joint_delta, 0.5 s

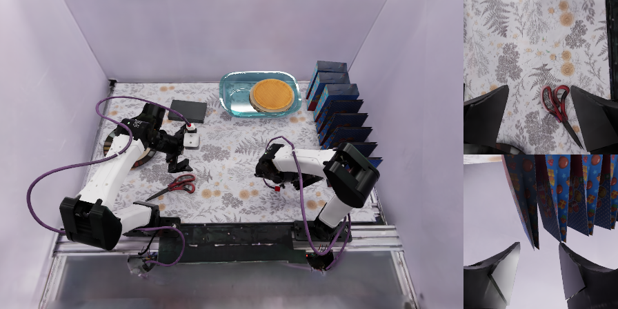R joints 53 94 51 -85 49 -34, 190 -288 152, 35 -79 -50, 94 32 15, 52. L joints -12 64 58 -64 47 73, 193 158 192, 8 -77 -63, -99 1 -13, 88. Camera -220 27 942, 49 0 -87, 2 -100 1

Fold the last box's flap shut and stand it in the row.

R505485516486515505501 L500500500500500500499
